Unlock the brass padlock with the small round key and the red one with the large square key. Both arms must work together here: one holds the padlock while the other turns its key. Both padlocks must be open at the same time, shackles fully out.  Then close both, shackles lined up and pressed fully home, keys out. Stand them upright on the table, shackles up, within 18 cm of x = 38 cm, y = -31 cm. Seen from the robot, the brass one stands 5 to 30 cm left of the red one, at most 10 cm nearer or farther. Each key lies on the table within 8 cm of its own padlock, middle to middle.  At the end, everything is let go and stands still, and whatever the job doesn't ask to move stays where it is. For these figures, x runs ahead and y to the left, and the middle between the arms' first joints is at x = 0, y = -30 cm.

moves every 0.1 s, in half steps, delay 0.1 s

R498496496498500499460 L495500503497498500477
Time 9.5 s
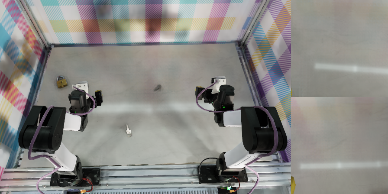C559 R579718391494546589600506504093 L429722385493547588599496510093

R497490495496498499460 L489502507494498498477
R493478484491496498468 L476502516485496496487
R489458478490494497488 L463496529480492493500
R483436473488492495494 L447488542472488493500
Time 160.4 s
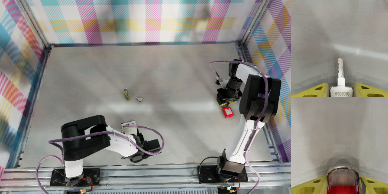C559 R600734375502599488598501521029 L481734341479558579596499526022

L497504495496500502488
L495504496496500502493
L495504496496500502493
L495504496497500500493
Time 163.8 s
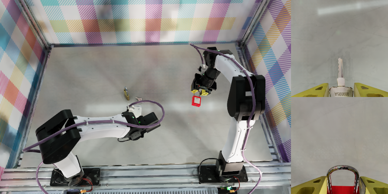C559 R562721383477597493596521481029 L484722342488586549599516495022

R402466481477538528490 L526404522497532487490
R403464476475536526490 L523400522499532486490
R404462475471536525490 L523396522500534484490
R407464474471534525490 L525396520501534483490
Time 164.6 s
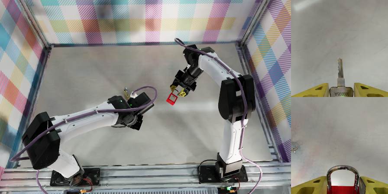C559 R535714379458590486582531451029 L487709343506594534593507464022

R411458457461530522490 L515384513514538477490
R417456459462528520490 L512388510514536477490
R421458457461526519490 L513384513516536477490
R429460457460524516490 L515388513519534477490
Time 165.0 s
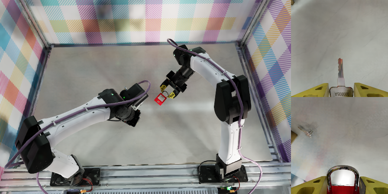C559 R522709374450584480574529439029 L487701342516595529586501449022

R440462460464522515490 L515396513519530477490
R451466465469518513490 L520406519521528478490
R459468468471516513490 L527414527521524478490
R471472478478512511490 L531428534522518480490
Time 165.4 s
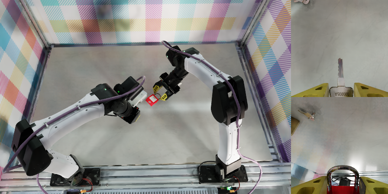C559 R514707370445580475567524430029 L488695343524594525578496438022

R480476483482508509490 L530438536521510481490
R487480487485506508490 L530448536520506485490
R489482488488504508490 L534452541521502484490
R490484487488504508490 L534448544523502482490
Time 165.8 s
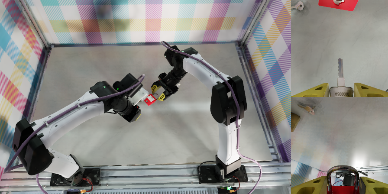C559 R512705369444578474565522427029 L489694343527594522574495433022

R492484488488504508490 L535446545524500484490
R493486489491502508490 L534446547525500482490
R495488493493502505490 L534444544525500482490
R497492497 L531440541525498482490
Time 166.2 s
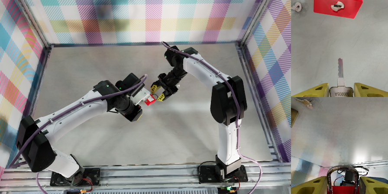C559 R511704367441576471563520425029 L490696344527594521574494433022

L528440539525498482490
L526440537524498484490
L526438537524498484490
L526440537524498484490
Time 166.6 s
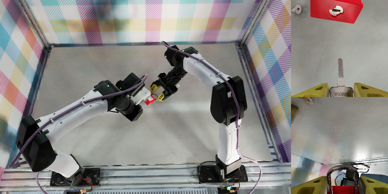C559 R511703367440575470563520425029 L491696345527594522574494432022

L522446534521498484490
L513464522516498490490
L503476513509498495490
L498480506508500496490
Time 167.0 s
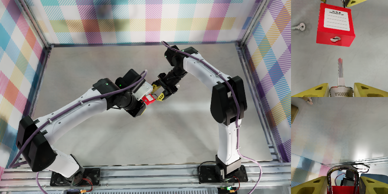C559 R511703367440575470563520425029 L494691349533590528573494432022

L497484503505500497490
L497490500
L497496500
hold
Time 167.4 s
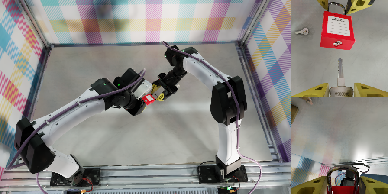C559 R511703367440575470563520425029 L494688349535589531573495432022

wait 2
L500500503494500501490
L503496505489502501490
L505498504489502501490
L506510499483504504490
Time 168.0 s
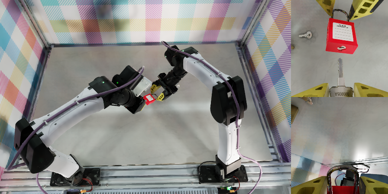C559 R511703367440575470563520425029 L494685352536587533574495433022

L504524493475506508490
L503528490475506508490
L505530491479504506490
L506536487482504506490
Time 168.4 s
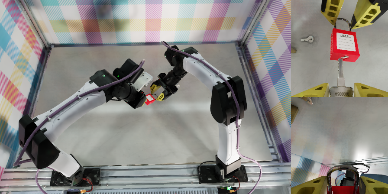C559 R511703367440575470563520425029 L495683354536588531574493433022

L506534487482504506490
L505532488485504506490
L505526488486504504490
L503524487486504504490
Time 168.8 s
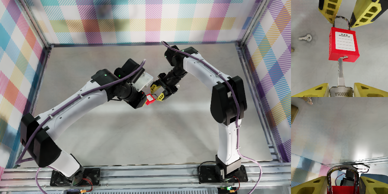C559 R511703367440575470563520425029 L495684354536589529574493433022

L503526487486504504490
L503526487486502504490
L502524488488502505490
L501516490492502504490
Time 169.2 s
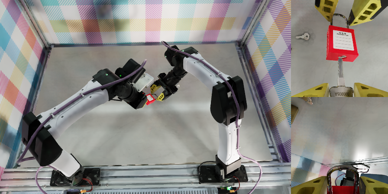C559 R511703367440575470563520425029 L496686353535590526573491432022

L499506494
L500500497
hold
hold
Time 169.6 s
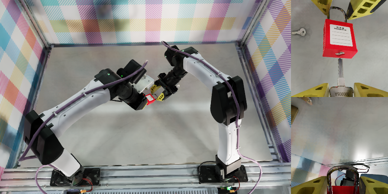C559 R511703367441575470563520425029 L496688352534591523573490432022

hold
L503502503502498501490
L508504506502494504490
L509506508502494504490
L507508511502494504490
L503508505
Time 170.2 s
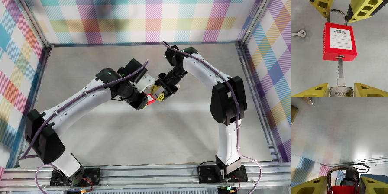C559 R511703367441575470563520425029 L497688353534591523573490432022

L503506505
L503504505
L503504505
L503502505
L502502504
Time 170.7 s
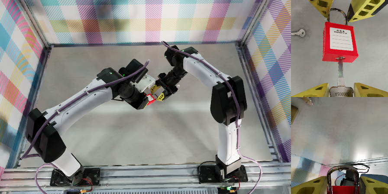C559 R511703367441575470563520425029 L497689353533592522573490432022

L502500504
L503500503
L502500504
L503500503
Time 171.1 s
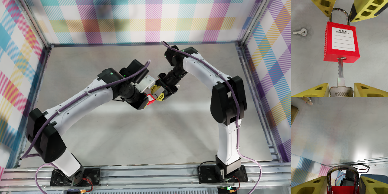C559 R511703367441575470563520425029 L497689354532592524575491434022

L503500503
L503500503
L503500503
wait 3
L506504502
L509508502
L510510506
L511512509
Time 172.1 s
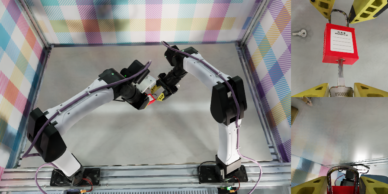C559 R511703367441575471563520425029 L497689354532592524575491434022

L506508508
L503504503
hold
hold
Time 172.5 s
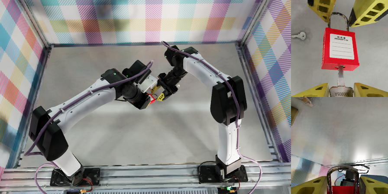C559 R511703367441575471563520425029 L499690355532592524575492434022

L502502501501502498490
L505504504
L506506505
L508510509
L511512512
L513512513
R497498497 L513512513
R495496496 L514512514
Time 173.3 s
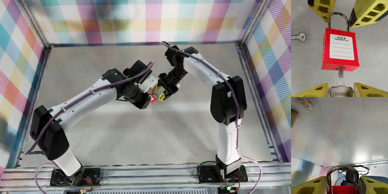C559 R512704368442576471563519424029 L499691356532592524575492434022

R494492495 L513508513
R492492494 L511506512
R492492494 L509506510
R492490494 L509504510
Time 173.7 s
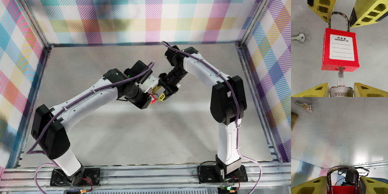C559 R512705368443577472563519424029 L500692356532592524575492434022

R492492494 L509504510
R492492494 L509504510
R492492494 L508504509
R492492494 L506502508
R492492494 L506502508
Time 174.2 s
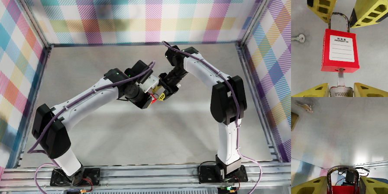C559 R512705368442577472562519424029 L500692356532592524574492434022

R492492494 L506502508
R492492494 L505502507
R492492494 L505502507
R494492492 L506500505
R494492492 L506500505
R494492495 L506502505
R494494495 L506502505
R495494496 L506502505
